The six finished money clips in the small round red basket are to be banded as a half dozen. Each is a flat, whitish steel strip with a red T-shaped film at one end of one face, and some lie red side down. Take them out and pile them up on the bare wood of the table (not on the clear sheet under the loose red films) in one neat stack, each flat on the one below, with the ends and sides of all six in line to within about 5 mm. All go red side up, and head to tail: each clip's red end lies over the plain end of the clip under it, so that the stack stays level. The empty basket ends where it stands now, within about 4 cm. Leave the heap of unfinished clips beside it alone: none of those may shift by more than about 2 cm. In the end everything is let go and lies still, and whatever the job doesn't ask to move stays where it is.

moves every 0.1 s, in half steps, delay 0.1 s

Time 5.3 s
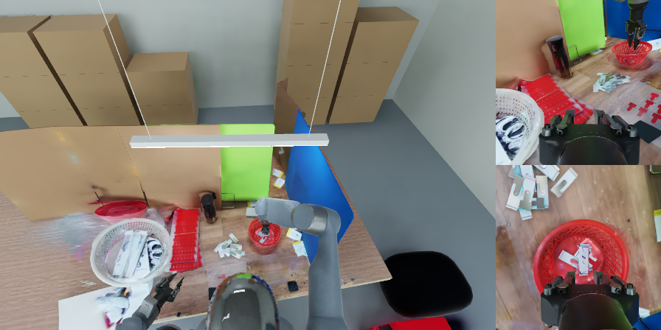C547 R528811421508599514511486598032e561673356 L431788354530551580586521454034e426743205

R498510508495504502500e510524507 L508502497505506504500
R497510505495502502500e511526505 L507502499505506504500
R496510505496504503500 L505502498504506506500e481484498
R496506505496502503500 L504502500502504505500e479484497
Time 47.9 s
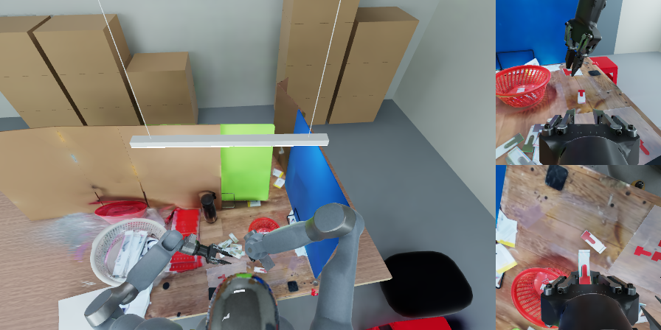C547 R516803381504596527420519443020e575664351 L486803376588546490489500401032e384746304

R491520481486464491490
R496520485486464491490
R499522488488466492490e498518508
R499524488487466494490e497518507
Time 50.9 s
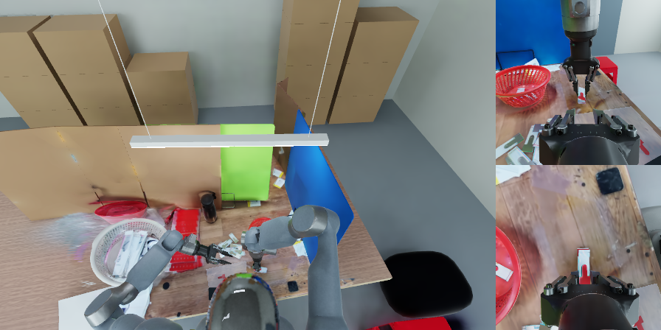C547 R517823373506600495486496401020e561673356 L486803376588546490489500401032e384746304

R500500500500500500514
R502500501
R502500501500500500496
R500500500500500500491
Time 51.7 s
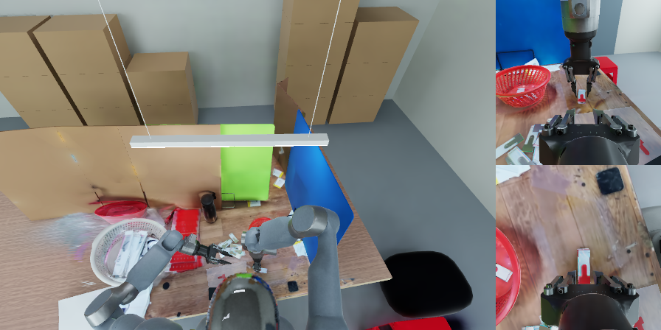C547 R517823373506600495486496401030e561673356 L486803376588546490489500401032e384746304

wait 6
R500472509500498500500
R500442518500496500500
R502422543500492500500
R502420556497490501500
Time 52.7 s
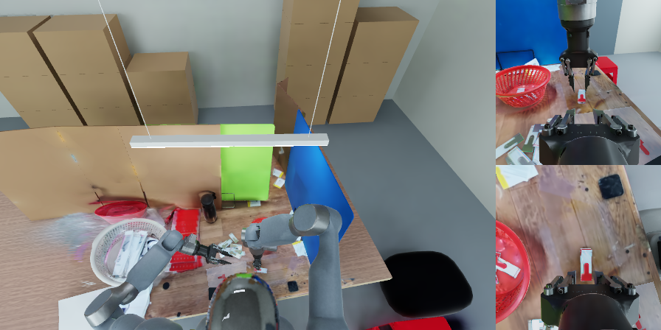C547 R518816375506600494489495401030e561669355 L486803376588546490489500401032e384746304

R506438571500492500500
R509456575502494501500
R506468567500494500500e502502501
R508476572500494500500e504516506
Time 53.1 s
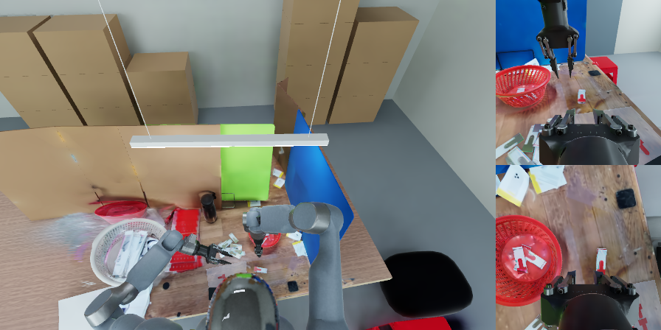C547 R519804387507600493496493400030e559663353 L486803376588546490489500401032e384746304

R505486573499496502500
R508492572499496502500
R509502575500494500500
R511512576500494500500e500556520
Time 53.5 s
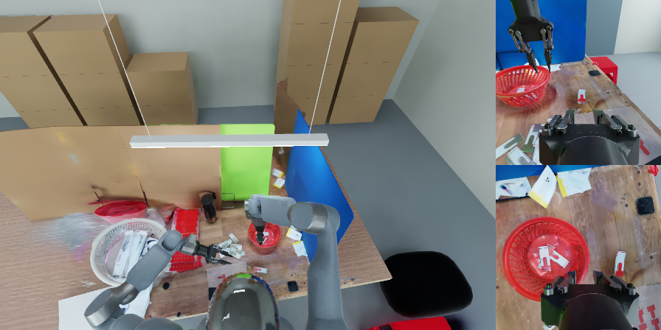C547 R521802402506599492501492400030e558669355 L486803376588546490489500401032e384746304

R509514570500494500500e506564520
R504526562498496504500
R503534555499496502500
R506536543500496500500
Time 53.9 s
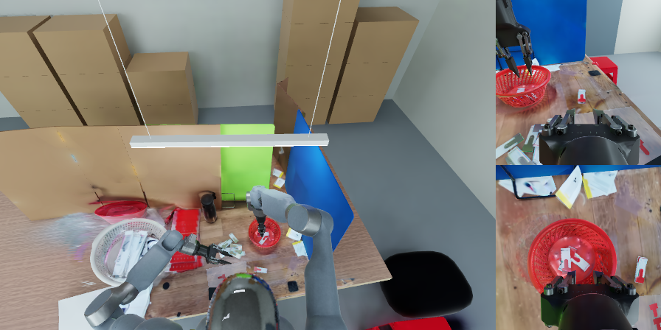C547 R522807414506599491506491401030e557680358 L486803376588546490489500401032e384746304

R506526534e505558509
R501522522499498502500e510550507
R498522514
R498522510
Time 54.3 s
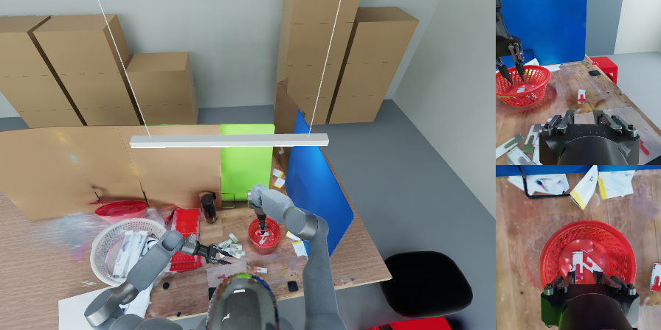C547 R524812419507599491508490401030e556690360 L486803376588546490489500401032e384746304

R500516509500498500500
R502514505e510530502
R500514504e513532501
R496516503498500504500
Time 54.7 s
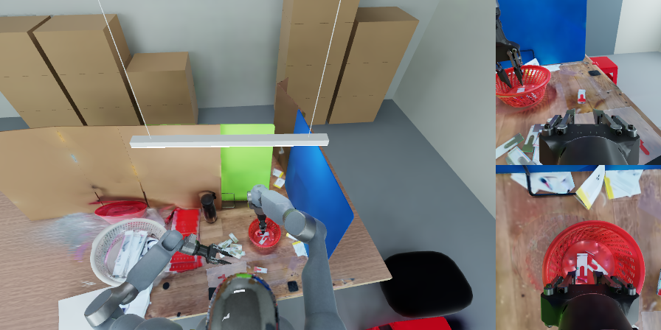C547 R524815421507599491510491401030e556694360 L486803376588546490489500401032e384746304

R498514504
R500508504
R497504501
Re506510501
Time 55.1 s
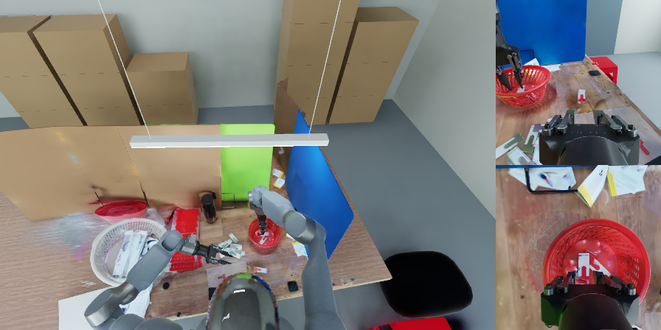C547 R524817422506599491510490401030e557698360 L486803376588546490489500401032e384746304

Re506508501
hold
hold
hold
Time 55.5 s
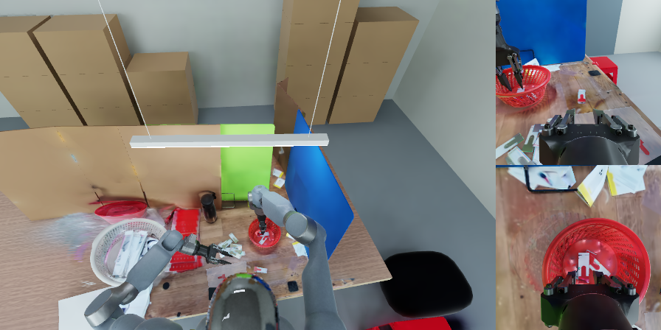C547 R524817421506599491510490401030e557698360 L486803376588546490489500401032e384746304

hold
hold
hold
hold
hold
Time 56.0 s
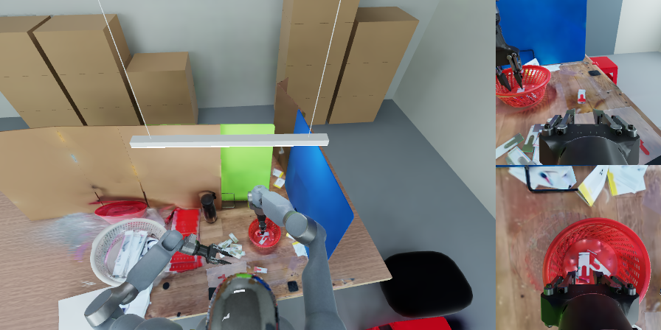C547 R524817422506599491510490401030e558699360 L486803376588546490489500401032e384746304

R507504499
R510508498
R510508498
R508510497498498499500
R510512498e507522499
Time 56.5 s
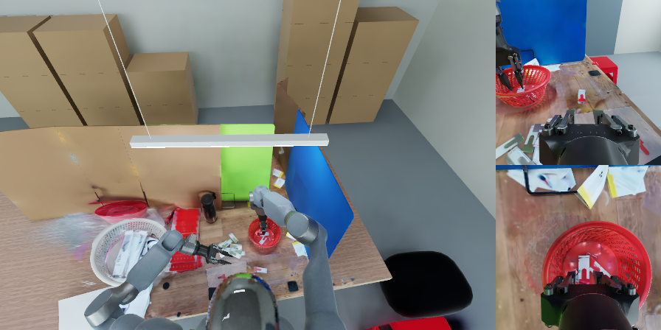C547 R525818421506599490510490401030e559700360 L486803376588546490489500401032e384746304

R508510497e512522499
R500512496
R499512497
R499512497
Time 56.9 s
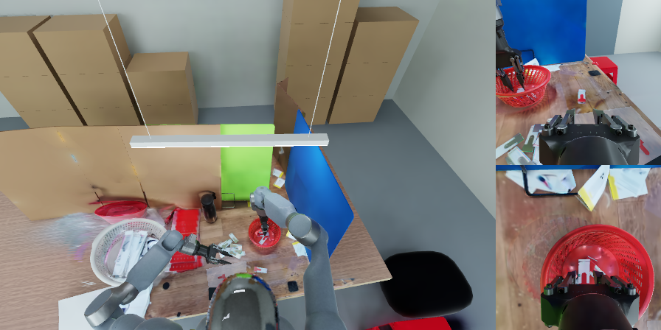C547 R527820421507599490510489401030e560702360 L486803376588546490489500401032e384746304

R498510499
R500510500
R500510500
R500510500e503522499
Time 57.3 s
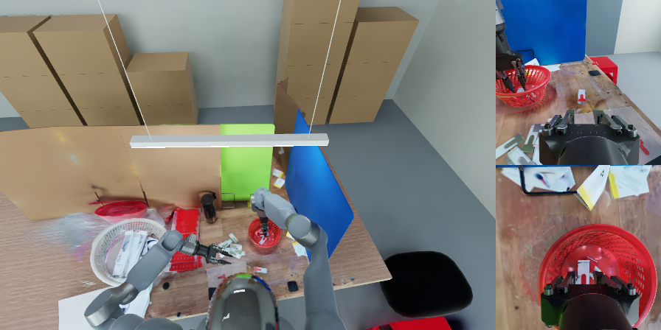C547 R527822421507599490510489401030e560704360 L486803376588546490489500401032e384746304

R497508501e503520499
R495504496
R500500500
hold
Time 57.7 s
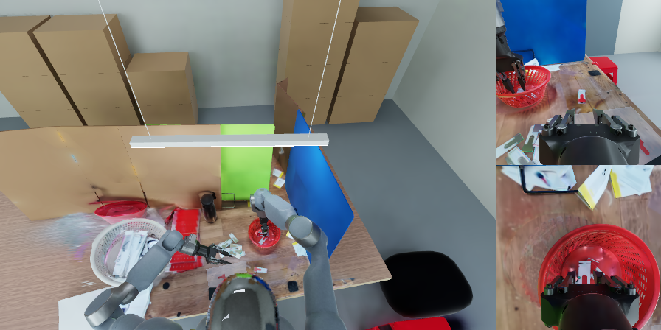C547 R527823421507599490510490401030e560706359 L486803376588546490489500401032e384746304

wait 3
R498502499
R498502499500500500469
R500502500500500500469
R500502500500500500480
R500502500500500500480
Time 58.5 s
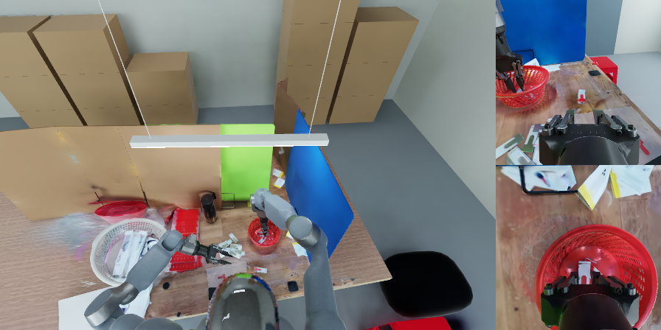C547 R527823421507599490510489401021e560705359 L486803376588546490489500401032e384746304

R500502500500500500480
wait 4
R500476496496510498490
R499452493495520497490
R498438495493528497490
R502438492492534498490
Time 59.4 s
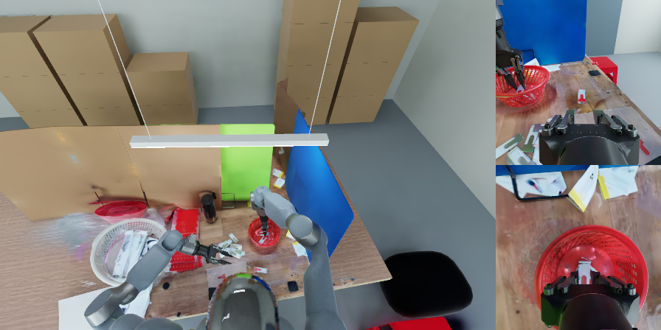C547 R527816419507599485497485401021e561703360 L486803376588546490489500401032e384746304

R505450489492538498490
R509454486492538498490
R508458477496536500490
R508458473497538501490
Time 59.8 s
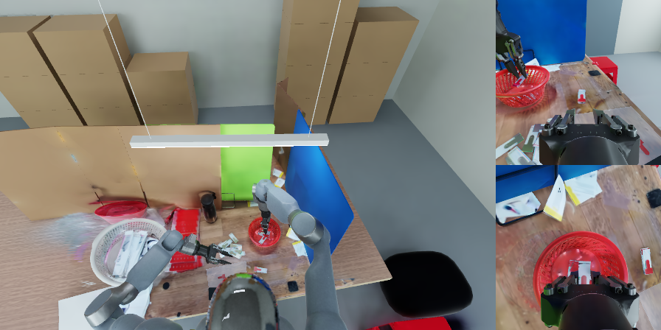C547 R528809416504598479473480406021e562698360 L486803376588546490489500401032e384746304

R507462466499536502490
R521464466501536498490
R529466458504538497490e484376477
R528470454505540498490e496388471
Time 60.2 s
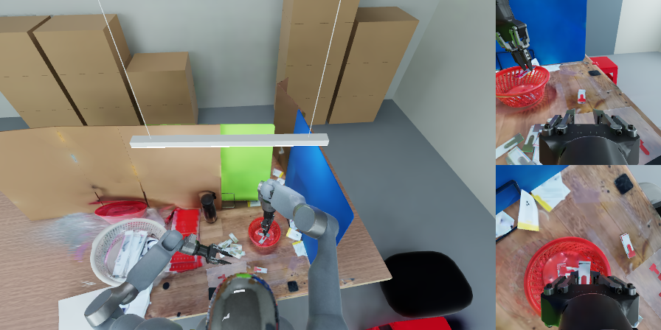C547 R527802410494597478450478416021e563681358 L486803376588546490489500401032e384746304

R522474448504538500490
R514478447504536502490
R510480450504536502490
R505482452504536502490
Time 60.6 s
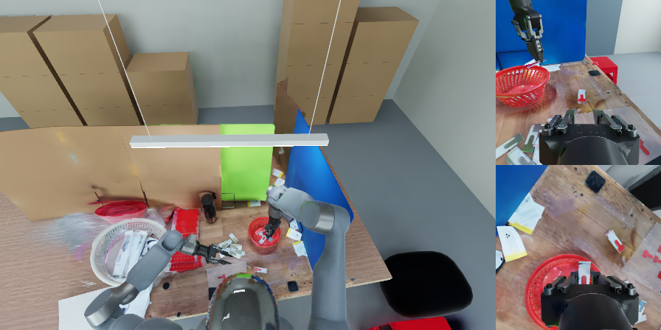C547 R530797401487598486426482435021e566662351 L486803376588546490489500401032e384746304

R500484453504536502490
R499486455504536502490
R500488458504536500490
R502488459504536500490
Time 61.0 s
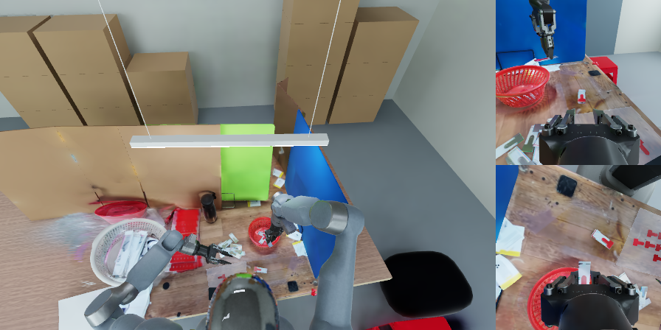C547 R529795394483598493413482455021e571654347 L486803376588546490489500401032e384746304

R498490462504536500490
R498492462503536499490e534480479
R497494463503536499490e544490481
R489492466502538501490
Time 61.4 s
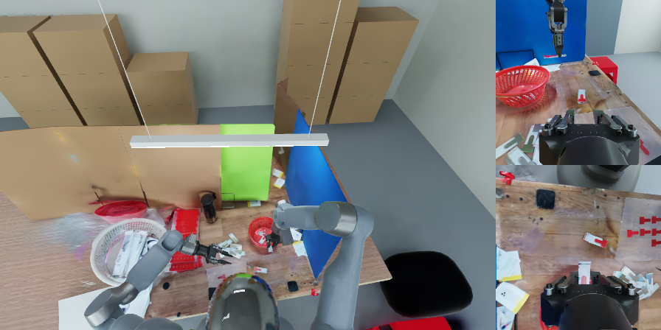C547 R529794388484599501403484480021e573648342 L486803376588546490489500401032e384746304

R489494468503536499490
R491494472503534499490e535498488
R494498471503536499490e546508491
R489500473502538501490
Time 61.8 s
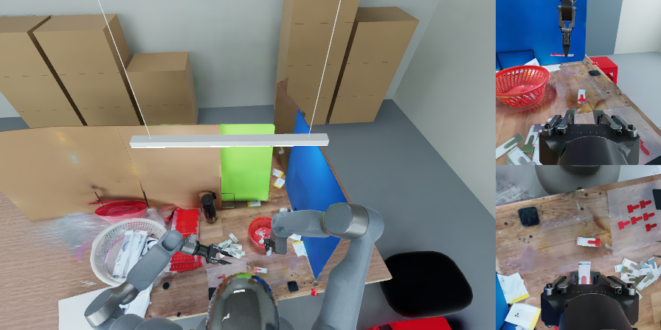C547 R528793384486599509401485507021e578646340 L486803376588546490489500401032e384746304

R487502472500536500490
R491500478502536501490e522510499
R491500481503536499490e528516502
R490504475500538500490
